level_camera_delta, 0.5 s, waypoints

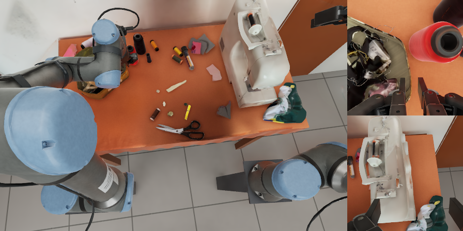R 400 425 397, -5 86 50, 100 1 8, 87. L -214 789 508, -4 96 26, 99 0 16, 18. Camera 864, 0 95 32, 100 0 0

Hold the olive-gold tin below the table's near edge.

L498524506500500500482
